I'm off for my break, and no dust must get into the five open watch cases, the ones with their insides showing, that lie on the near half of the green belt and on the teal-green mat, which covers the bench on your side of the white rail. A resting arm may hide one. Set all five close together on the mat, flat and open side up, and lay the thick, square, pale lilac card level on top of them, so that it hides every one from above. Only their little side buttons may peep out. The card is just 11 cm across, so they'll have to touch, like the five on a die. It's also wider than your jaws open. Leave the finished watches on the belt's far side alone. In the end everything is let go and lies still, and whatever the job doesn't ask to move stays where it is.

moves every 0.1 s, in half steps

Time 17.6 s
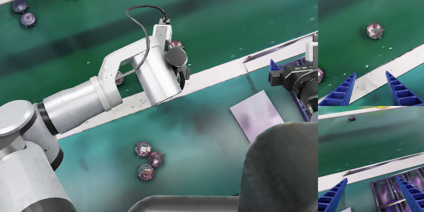C576 R585715338490560579599499512104e592677219 L505727334514592537598491485062e442651274

L531514619524550506500
L523518606521542508500
L516524572515528507500e541504516
L508524547510516503500e532510505
L502516518504506500500
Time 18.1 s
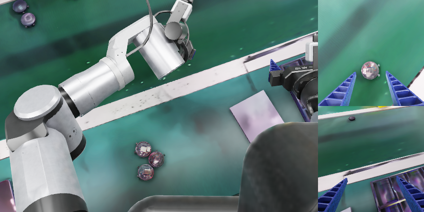C576 R585715338490560579599499512104e592677219 L511731354522586545590500456062e452650280

L495506506
hold
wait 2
L500512498498500500492
L500522496498500500492
L500526496500500500495
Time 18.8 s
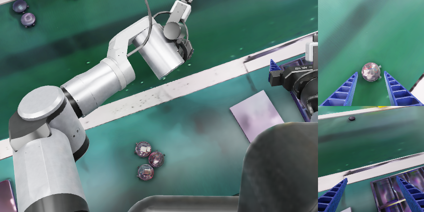C576 R585715338490560579599499512104e592677219 L511734355522586545590499457055e453651279

L498528498
L498520498
L498514498
L500508500500500502477
L500504498500500502477
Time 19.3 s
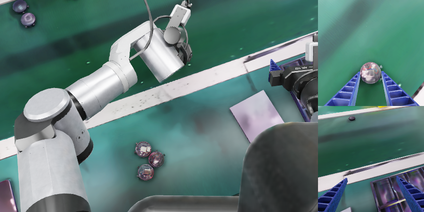C576 R585715338490560579599499512104e592677219 L511738354522587545590500457043e455652279

L498482500500500500487
L498464500500500500491
L500470502500500500491
L506488501500502500491
hold
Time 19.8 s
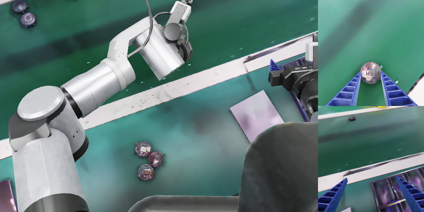C576 R585715338490560579599499512104e592677219 L510733354522587545590500457041e452651279

hold
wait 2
L498488482500504500490
L497478466500508500490
L493478421498516500490
L492478385498524500490
